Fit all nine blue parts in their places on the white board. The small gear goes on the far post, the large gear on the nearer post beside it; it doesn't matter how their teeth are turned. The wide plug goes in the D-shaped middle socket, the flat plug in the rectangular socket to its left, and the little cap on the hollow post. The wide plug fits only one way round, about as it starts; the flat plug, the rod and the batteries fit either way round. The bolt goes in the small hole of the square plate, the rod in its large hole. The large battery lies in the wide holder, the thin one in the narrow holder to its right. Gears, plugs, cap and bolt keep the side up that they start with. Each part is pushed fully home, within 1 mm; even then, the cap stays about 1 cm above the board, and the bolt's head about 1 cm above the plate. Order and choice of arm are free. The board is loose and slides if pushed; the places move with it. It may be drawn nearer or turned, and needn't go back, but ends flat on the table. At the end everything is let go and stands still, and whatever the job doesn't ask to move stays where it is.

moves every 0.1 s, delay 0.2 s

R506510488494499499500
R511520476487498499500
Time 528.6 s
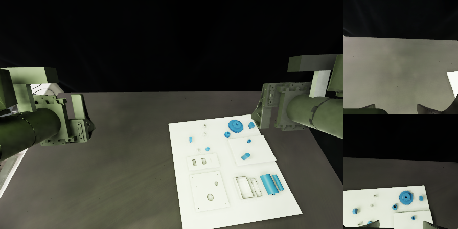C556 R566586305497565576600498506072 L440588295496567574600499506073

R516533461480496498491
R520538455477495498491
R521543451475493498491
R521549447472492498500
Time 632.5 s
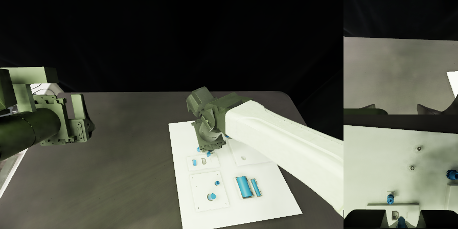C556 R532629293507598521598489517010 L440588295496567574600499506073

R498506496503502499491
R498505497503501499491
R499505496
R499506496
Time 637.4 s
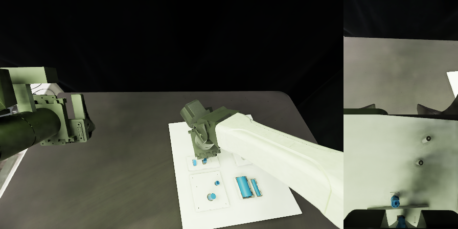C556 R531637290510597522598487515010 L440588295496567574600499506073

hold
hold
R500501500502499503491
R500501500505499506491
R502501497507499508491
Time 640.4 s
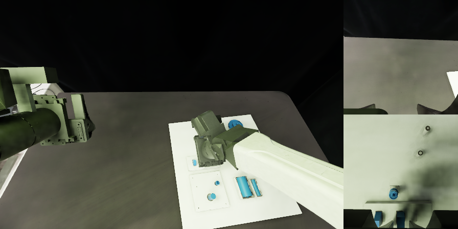C556 R532639287499596530599497514026 L440588295496567574600499506073

R502455519507500504500
R508452524507501505500
R525461536506502504507
R538470545505503504507
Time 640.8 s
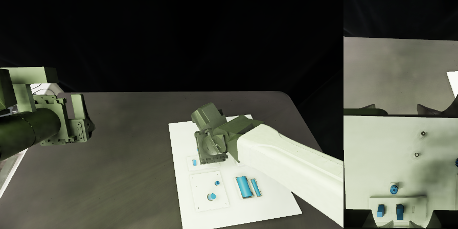C556 R532632288500596527599496514026 L440588295496567574600499506073

R546478549503503503510
R548487547500501501505
R547490545499500501509
R547489546500500501506
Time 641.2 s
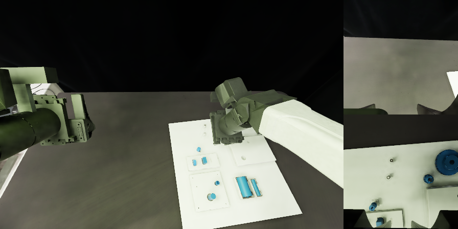C556 R545624301501596529600498504035 L440588295496567574600499506073

R546487546501500501509
R545487544501500501505
R537488537502499501507
R529490530502498501500
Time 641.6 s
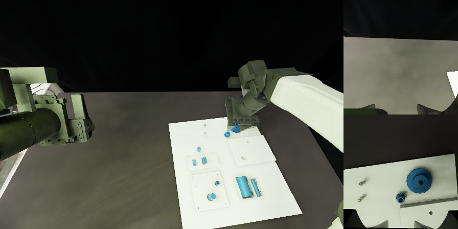C556 R561623315502597524600498499045 L440588295496567574600499506073

R516491518502497501500
R508492512503497501500
R503492507503497501500
R503492506503498501500
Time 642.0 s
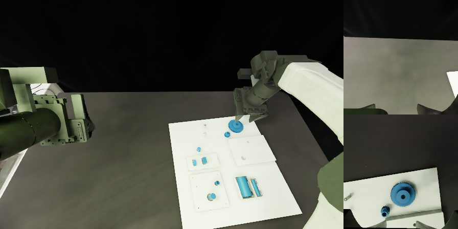C556 R569623322502597522600498497049 L440588295496567574600499506073

R503492506503498501500
R504493506503499501500
R504494505503499500500
R503496503
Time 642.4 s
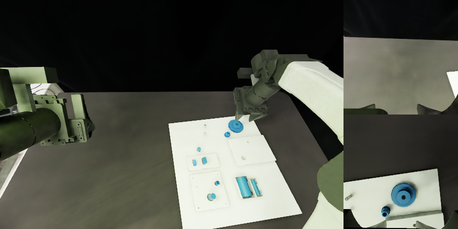C556 R569622323501597523600499499049 L440588295496567574600499506073

R501497502
R500497502
R500497502
R500497502
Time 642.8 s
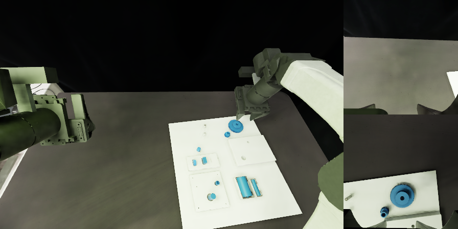C556 R570621323501597524600499500049 L440588295496567574600499506073

R500497502
R500498501
R500498501
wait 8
R501512503
R501524507
R501526501
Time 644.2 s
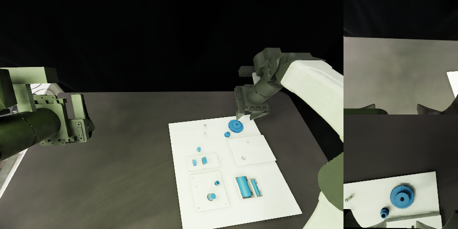C556 R570621325501597526600499500049 L440588295496567574600499506073

R501534494494500501500
R501538495493500501500
R501540495492500500500
R501538492491500500500
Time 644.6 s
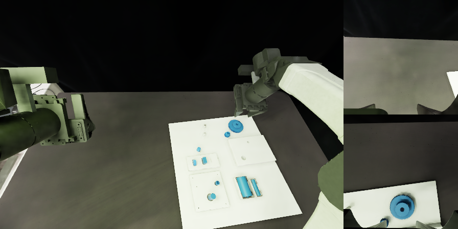C556 R570623329501595532600499500049 L440588295496567574600499506073

R501537491491500501500
R501534492492500501500
R501533492493500500500
R500534491492500500500
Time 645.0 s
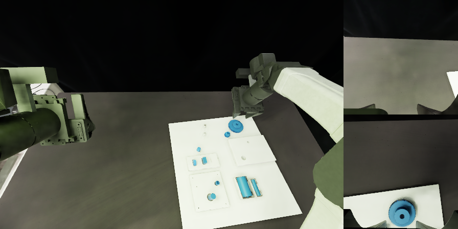C556 R570628330501595531600499499049 L440588295496567574600499506073

R500534490492500500500
R500534490492500501500
R500533490492500501500
R500530489492500500500
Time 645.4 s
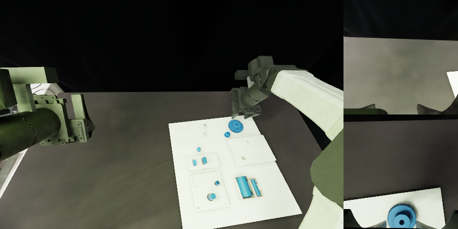C556 R570631331501595532600499499049 L440588295496567574600499506073

R500527488492500500500
R500525488492500500500
R500525488492500501500
R500525488492500501500
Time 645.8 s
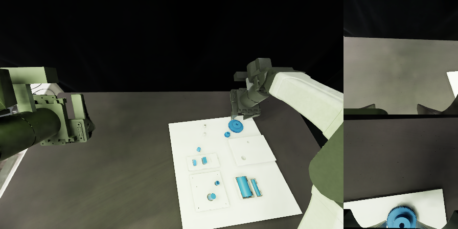C556 R570633332501595532600499499049 L440588295496567574600499506073

R500525489492500500500
R500521490493500500500
R500512493496500500500
R500503497
hold
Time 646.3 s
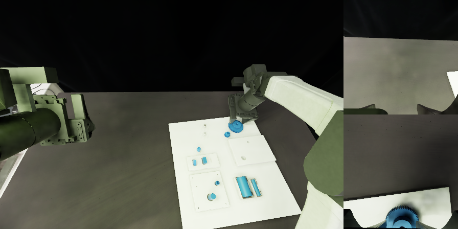C556 R570639329501597526600499499049 L440588295496567574600499506073

R501498500
R500498500
R500498500
R500498500
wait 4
R500498500
R500498500
R500498501
R500498501
R500498501
R500497501
R500498501
R500498501
R500497501
R500497501
R500497501
R500498501
R500497501
R500497501
R500498501
R500498501
R500498501
R500498501
R500498501
R501498501
R500498501
R500498501
hold
hold
hold
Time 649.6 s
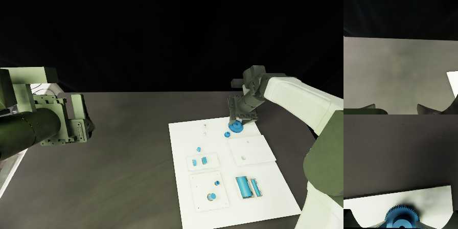C556 R570639329501597525600499500049 L440588295496567574600499506073

hold
R500499501500500500460
R500499501500500500460
R500499501500500500464
R500500501500500500471
R501500501500500500471
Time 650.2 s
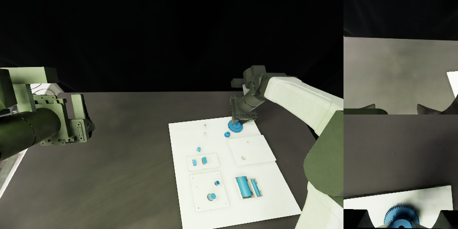C556 R570639328501597525600499500030 L440588295496567574600499506073

R501500501500500500471
hold
hold
R500498500
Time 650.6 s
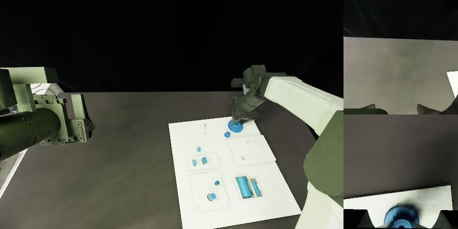C556 R570638329501597525600499500030 L440588295496567574600499506073

R500495500
R500489501
R500485501
R500480501
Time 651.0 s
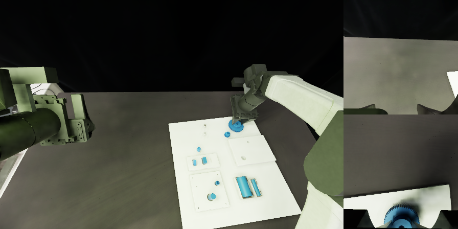C556 R570637328501597524600499500030 L440588295496567574600499506073

R500475502
R489474500503497500490
R478473498505494500490
R466481492505490501490
